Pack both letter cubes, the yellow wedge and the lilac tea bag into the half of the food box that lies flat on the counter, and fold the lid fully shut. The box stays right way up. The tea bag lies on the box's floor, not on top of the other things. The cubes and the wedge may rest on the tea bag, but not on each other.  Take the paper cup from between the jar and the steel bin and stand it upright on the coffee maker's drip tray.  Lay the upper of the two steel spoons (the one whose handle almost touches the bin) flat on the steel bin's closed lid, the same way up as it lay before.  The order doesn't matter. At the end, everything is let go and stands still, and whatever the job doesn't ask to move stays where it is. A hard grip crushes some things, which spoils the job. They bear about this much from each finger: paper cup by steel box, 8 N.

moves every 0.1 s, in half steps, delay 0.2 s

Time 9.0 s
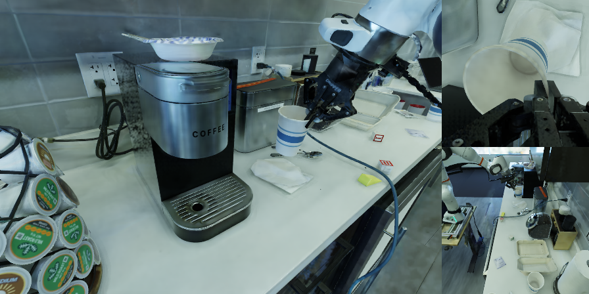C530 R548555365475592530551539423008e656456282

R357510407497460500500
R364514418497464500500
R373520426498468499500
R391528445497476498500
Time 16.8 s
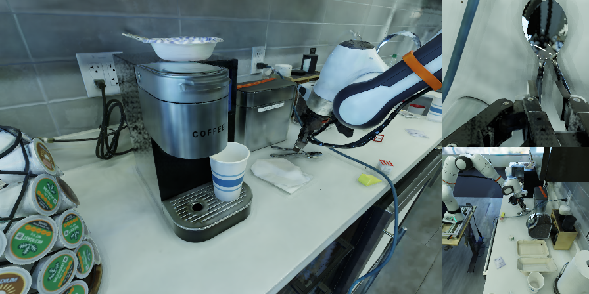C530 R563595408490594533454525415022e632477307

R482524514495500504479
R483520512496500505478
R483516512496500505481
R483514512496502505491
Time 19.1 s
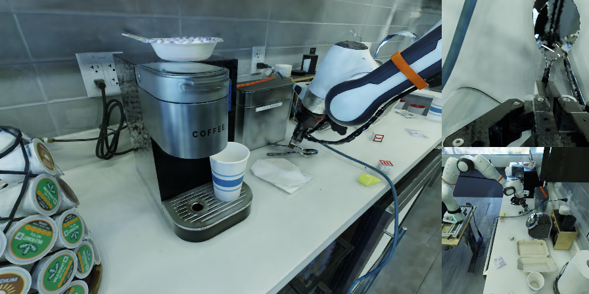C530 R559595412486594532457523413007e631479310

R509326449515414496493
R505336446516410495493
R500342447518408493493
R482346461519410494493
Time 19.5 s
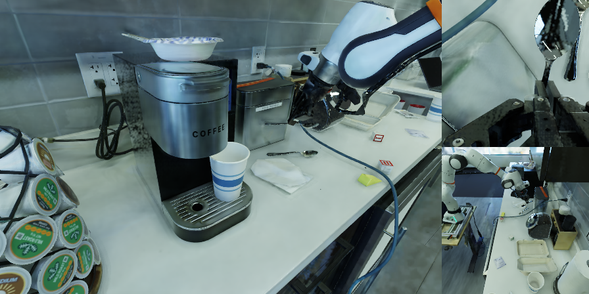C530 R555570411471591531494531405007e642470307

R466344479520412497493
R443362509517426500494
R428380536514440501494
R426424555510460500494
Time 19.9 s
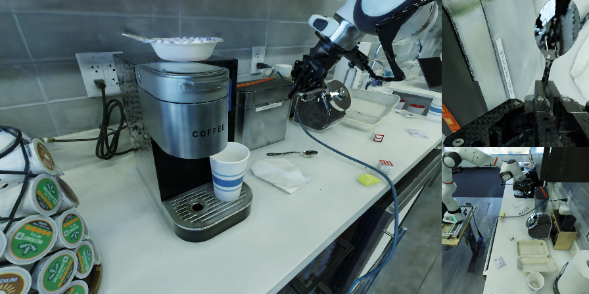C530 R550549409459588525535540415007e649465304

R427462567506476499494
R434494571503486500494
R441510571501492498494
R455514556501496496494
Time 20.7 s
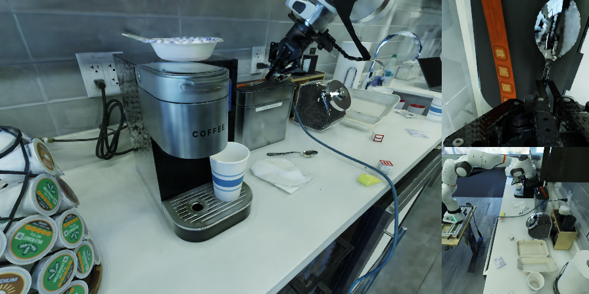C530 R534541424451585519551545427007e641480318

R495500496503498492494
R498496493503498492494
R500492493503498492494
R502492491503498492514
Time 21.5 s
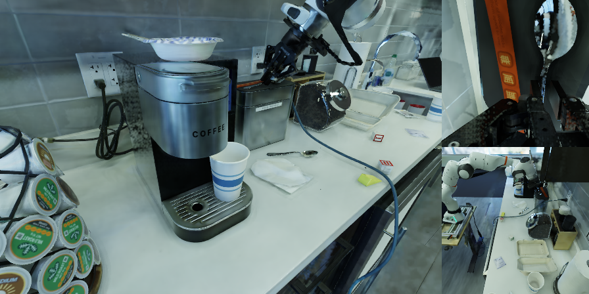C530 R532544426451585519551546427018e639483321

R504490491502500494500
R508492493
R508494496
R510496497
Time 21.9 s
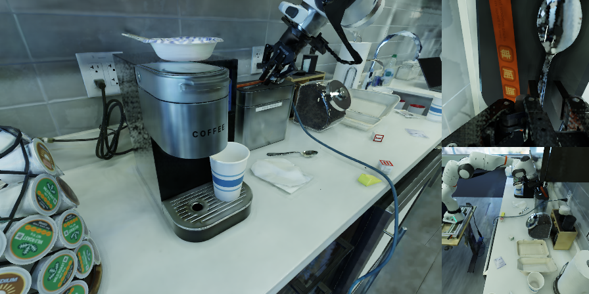C530 R531543425452586519554546429021e638483320

R507498498
R505500496
R502504497
R501504496
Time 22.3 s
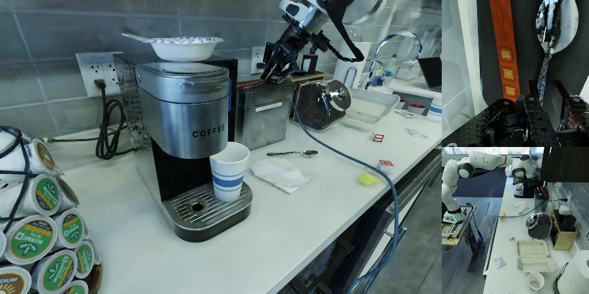C530 R532542425453586520553545428021e638482320

R501504496
R501504496
R502502497
hold
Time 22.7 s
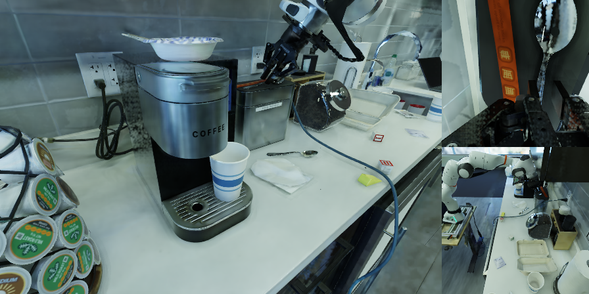C530 R532542425453586519553545428021e639482320

hold
hold
hold
hold
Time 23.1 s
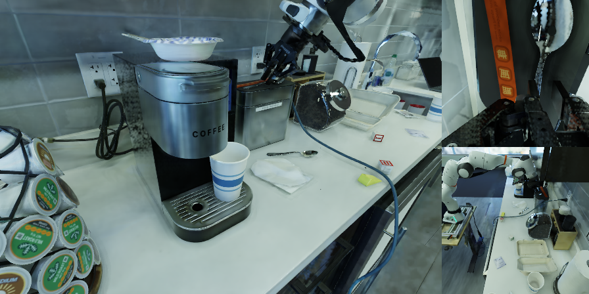C530 R533543425454587519553544428021e639482319

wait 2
R509484494
R521468488502502501500
R551464459497516500500
R579466432494528498500
R616484420487546498540
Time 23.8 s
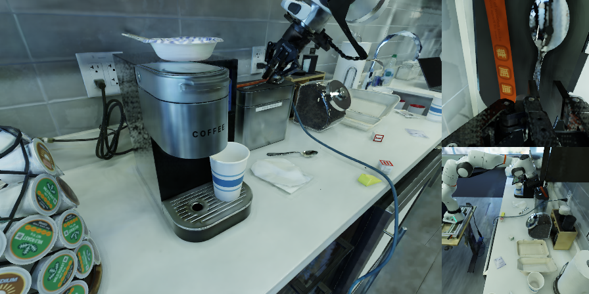C530 R534541424454587520553544428021e640479317

R645500414482560497540
R671522439478572499540
R686538463474578501540
R690550483473580502540
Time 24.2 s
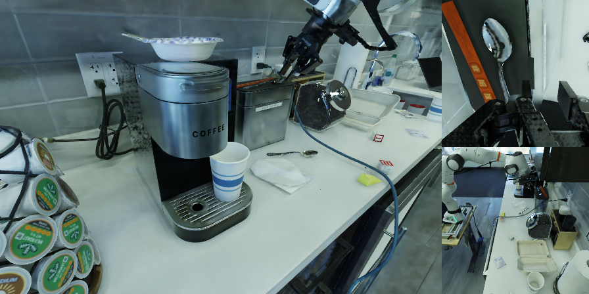C530 R549538416460589523535538415037e647468307

R687554498472582504532
R679554505471582506523
R671550509472582507513
R666548513474582508500
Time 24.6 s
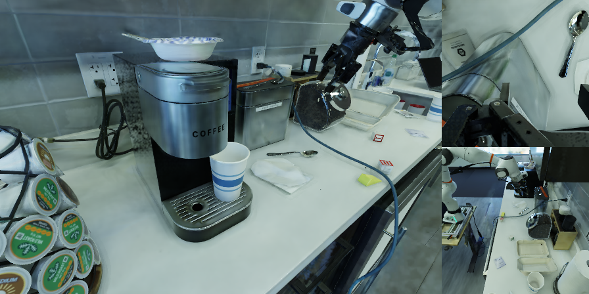C530 R579545415471593524496524403075e656460298

R662546514474580508500
R660546518477580508500
R658544524477580508500
R656546530480582507500
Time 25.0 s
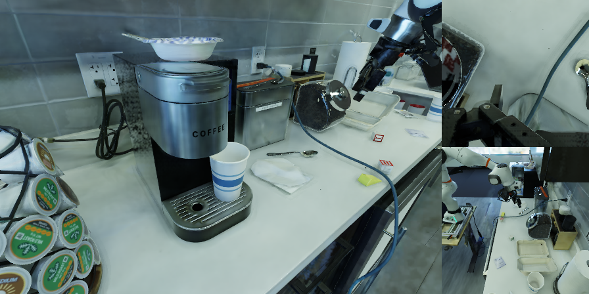C530 R608554418479595522455511412083e662458296

R653546536482582507500
R652548544485582504500
R649554555488580503500
R649558565492580501500
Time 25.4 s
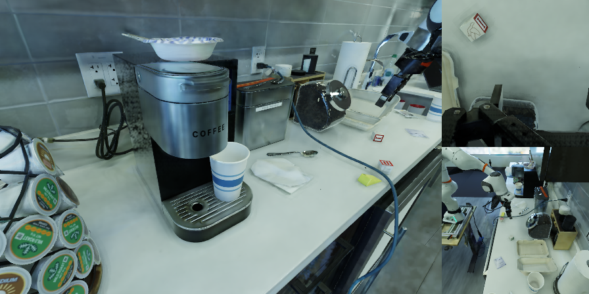C530 R632561421485597521425502434083e666458297

R651562576494580498500
R651560586495580496500
R652560594495580496500
R652560600498580496500
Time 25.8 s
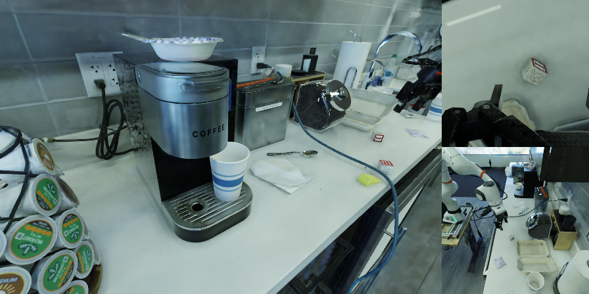C530 R658568425492598519404497472083e668460302

R653562603498582496500
R642560600498566496500
R631560599498552499500
R596550585498530499500
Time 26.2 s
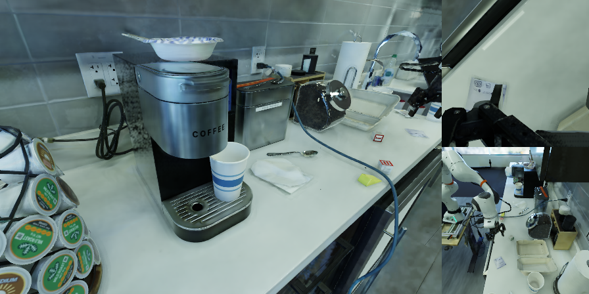C530 R684576432502598518401499515083e668466312

R569540572497514500500
R529526554
R500514543
R483506535
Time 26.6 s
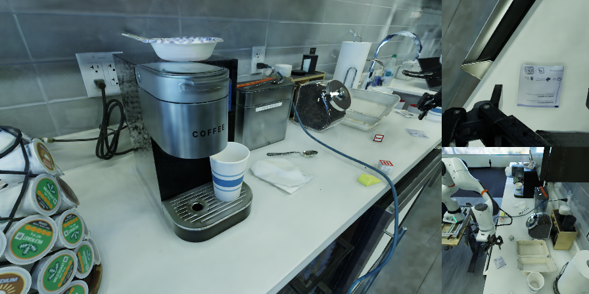C530 R705584441508598517407501538083e670474323

R478504529498496503500
R480506527496496505500
R482504527
R489500524
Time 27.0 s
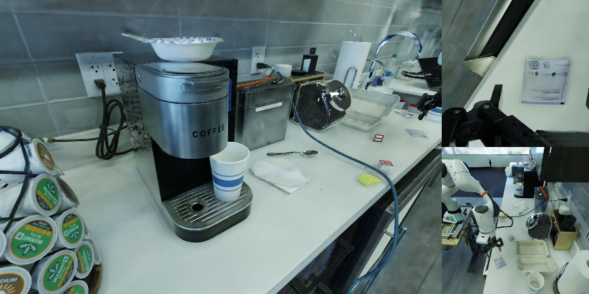C530 R706585443508598516408501538083e670477325

R496496519
R502494511
R505494504
R504494498
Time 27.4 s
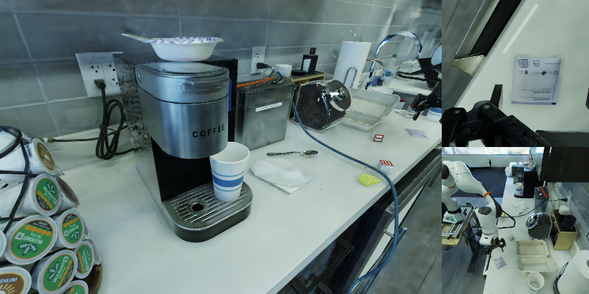C530 R703586446506599515407500537083e670479327

R501496496
R496498495
R494498495
R496498495
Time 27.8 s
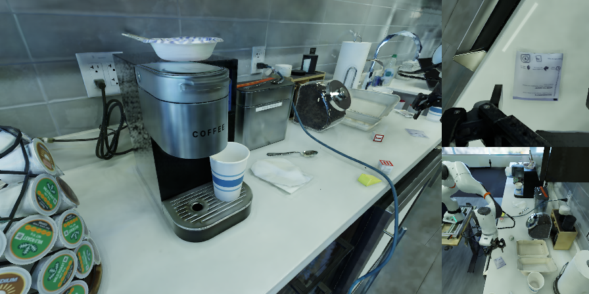C530 R705585446506599516407500537083e671479328

R498498496
R499498494
R499498494
R499498494
R499498494
R500526500
R502556504
R504584511
R510604520
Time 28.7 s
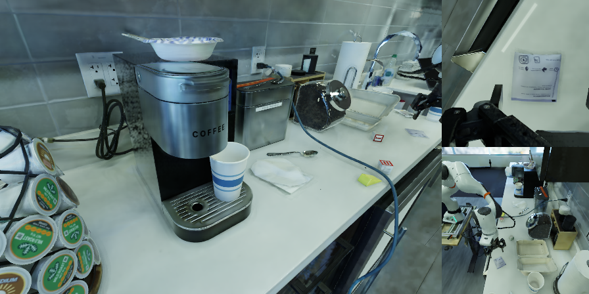C530 R704586446506599515407499537083e671480328

R514594525504498495500
R516578529506498495500
R513548530506498495500
R510524530507498498500
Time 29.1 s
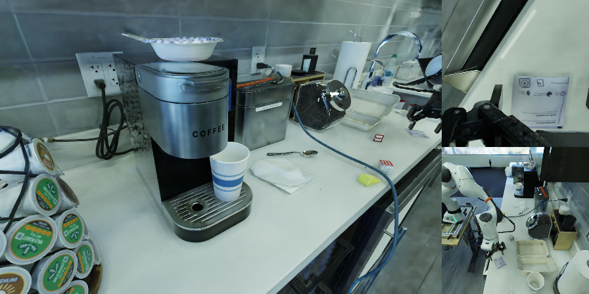C530 R703598445505599513407499537083e671483331

R508508529507500498460
R508504529507500498460
R508504526505500496460
R509508524505500496460
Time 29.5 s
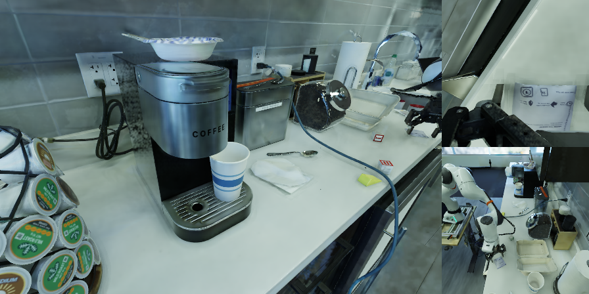C530 R704601445505599514407500537075e670486333

R509510522505500496460
R508510519504500498460
R508510516504500498460
R506510515504500498460
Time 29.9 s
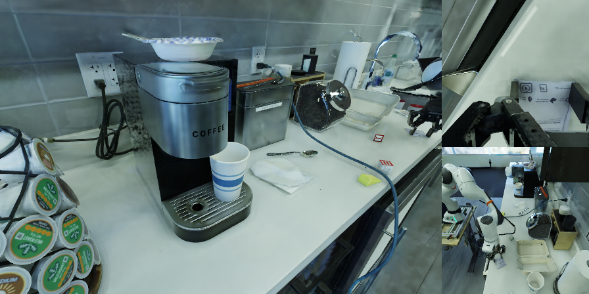C530 R704601446505599515407500537054e671486333

R504510511
R501510506
R502510501
R500510500
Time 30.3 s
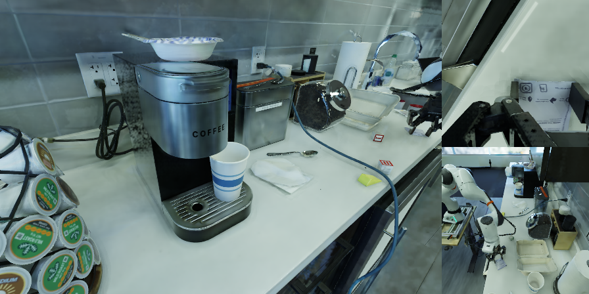C530 R705601448506598516407500537054e671487334

R498510499
R500510497
R500510497
R500510497
R500510497
R500510497
R500510497
R495484494
R490460493
R475420494500494500490
R459382494500490500490
R417380517504470501490
R383394535509450502490
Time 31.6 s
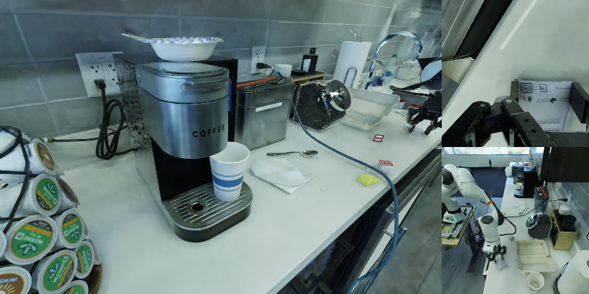C530 R704598451506598519407499536054e670486333

R359426554512436501490
R349454567514428501490
R350470582517424500490
R355476596520424500490
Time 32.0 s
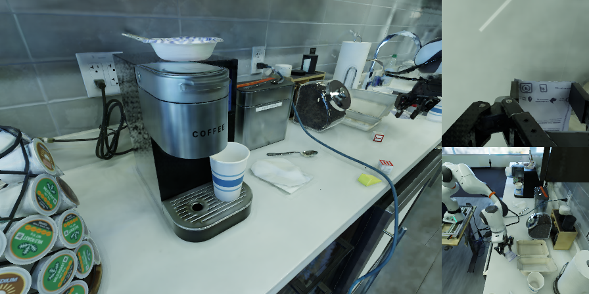C530 R687585459500596526401496513054e669484331

R362480606523424500490
R364482613524424501490
R380496605523434500490
R395510593517442500490
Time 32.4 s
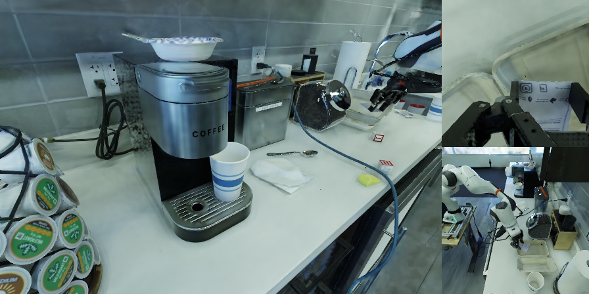C530 R663582472487593533404496474054e668490335

R432538567510460500490
R459556544504476498490
R481560526501486498490
R488556516498492499490
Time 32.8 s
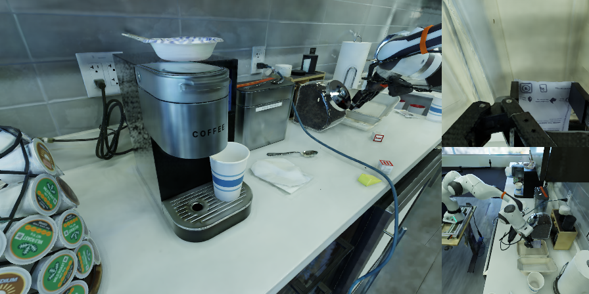C530 R649586484477590538414499450054e668503342

R487536510500494500490
R486520509
R484508505
R484502505501496498460
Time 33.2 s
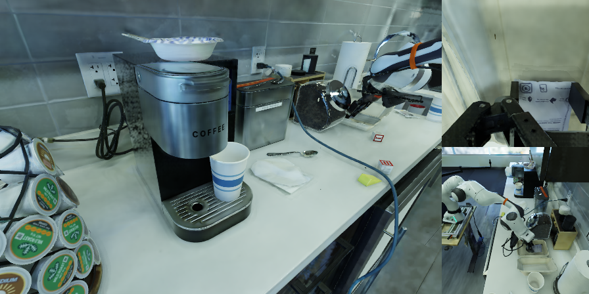C530 R649596486477590537415499448054e668512345

R484496505501496498532
R483496502501496498540
R483498500500496497540
R483494500500496497536
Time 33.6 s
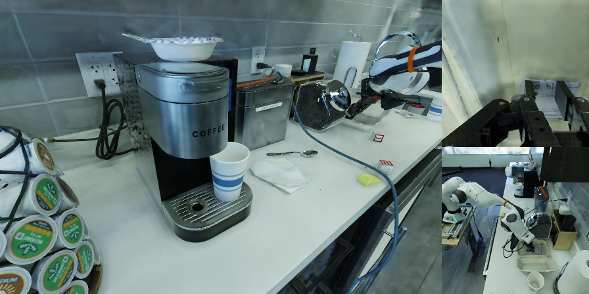C530 R650598487476590537415499447032e668515346

R483490500500496497527
R483486500500496497518
R484488498500496497508
R489492494
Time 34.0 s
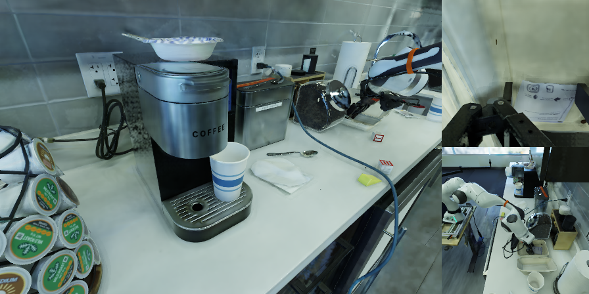C530 R649599487476590537415499447069e668516346

R498498493
R503500492
R508500493
R509500494
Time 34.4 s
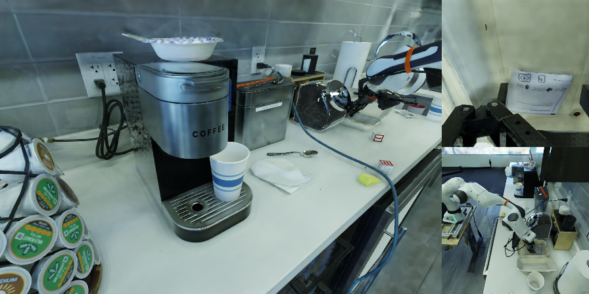C530 R646598488475589538416499446073e667516346

R506498495
R502496497
R500496497
R500496497
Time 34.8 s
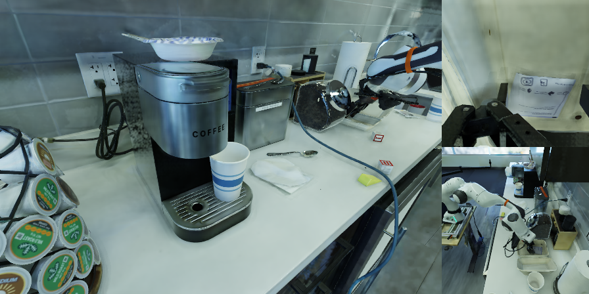C530 R647598487476590537416500446073e667516346

hold
hold
hold
hold
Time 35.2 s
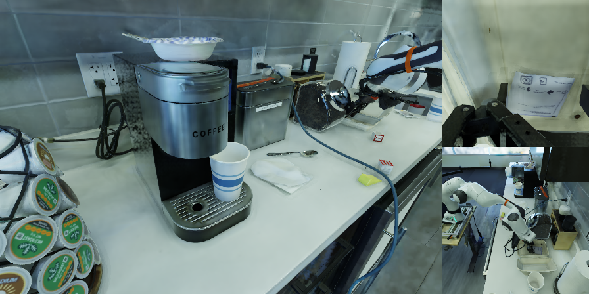C530 R647598487476590537416500446073e667515346

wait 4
R504476491
R509450484
R513414462499496502500
R515388441499492502500
R503404400499478502479
R491432363497464500479
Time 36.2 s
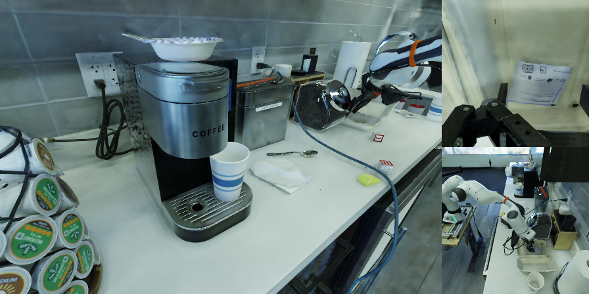C530 R648591486477590537416501446073e668510344

R468466323496450502482
R452488301498440503492
R442498291500434503500
R438500290503430502500
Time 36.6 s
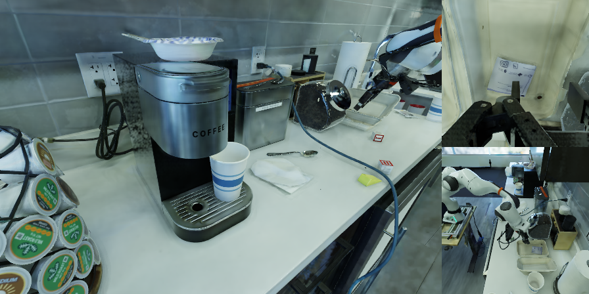C530 R648581471472591531427500432052e670490336

R434498295507428500500
R432496301507428500500
R430494307508426499500
R429492309507426498500
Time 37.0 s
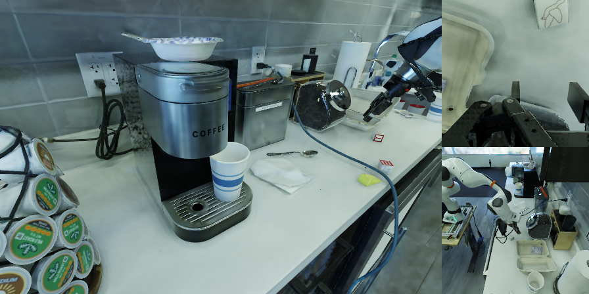C530 R638582441463592516455497411052e672474323

R429490311506426499500
R429488316506426499500
R431486320504426501500
R428486323506424502500
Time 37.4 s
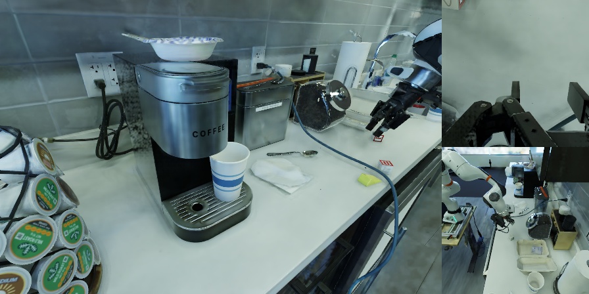C530 R628584412462592501492497400052e671464310

R430486337506436502500
R433486349509450502500
R446484386508470503500
R457484417509484504500
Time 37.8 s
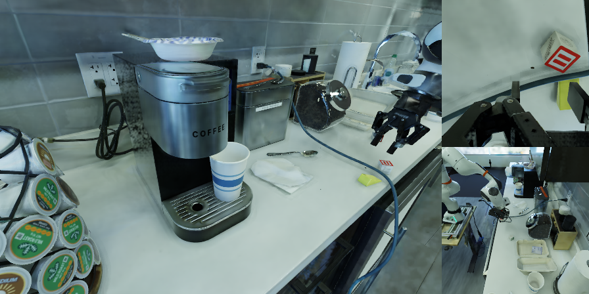C530 R618585385465593486527496404052e668458298

R473482460509492504500
R483482492511498506500
R485484514511500506500
R483486522510500507500
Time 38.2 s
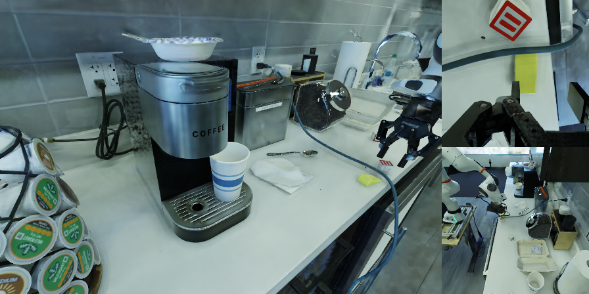C530 R613585370468593482536494407052e667455289

R482488524510500507500
R481488526510500507500
R485488524508500506500
R487490518506500505500
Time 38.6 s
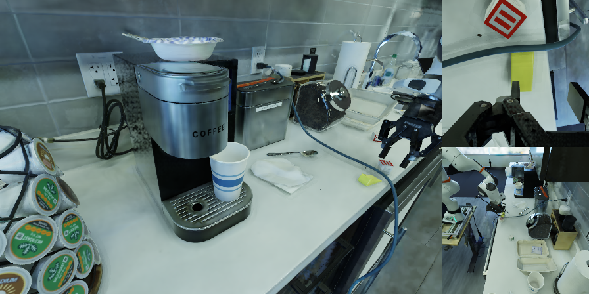C530 R613584369467593483537496407052e667455287

R490494513
R496496509
R498498506
hold
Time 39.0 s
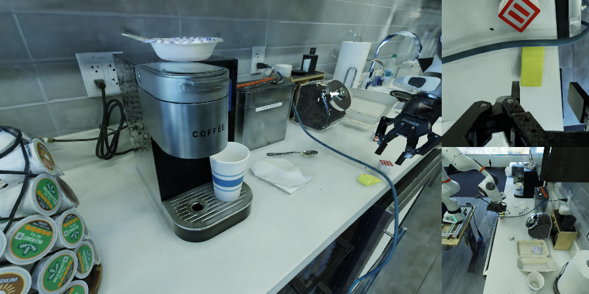C530 R611583371465593486537500407052e667455287

hold
hold
hold
hold
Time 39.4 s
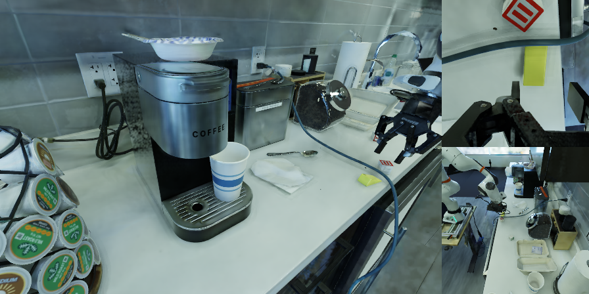C530 R611582372465593487536500407052e667455287

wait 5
R491520496498498499500
R482538494
R473560492
R466578495501496498500
R466580495
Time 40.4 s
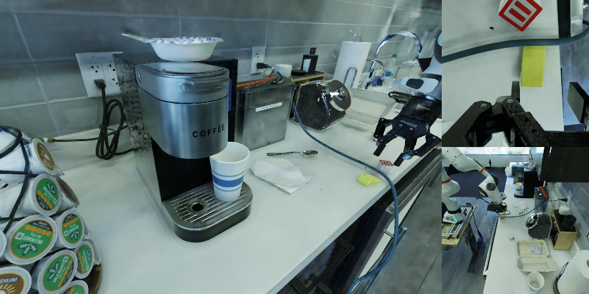C530 R611584371465592485537499407052e666455288

R469574494
R477558498
R483542500
R488522503
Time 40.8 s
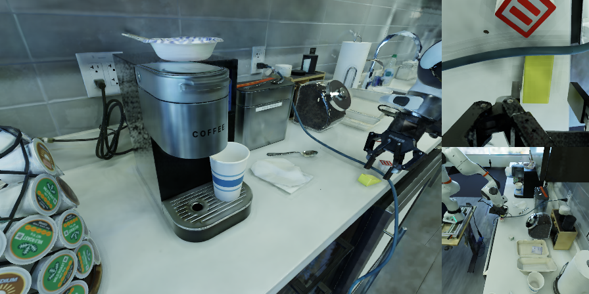C530 R606595369466592484539498408052e665458297

R492510504
R494502505504502501460
R495498506504502501460
R496498505506500499460
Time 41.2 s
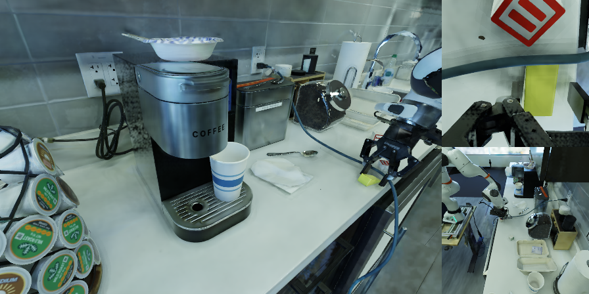C530 R605599369465592483539498408051e664460300

R496500505504500498461
R499500502504500498471
R500500500501500498471
R503500500501500498471
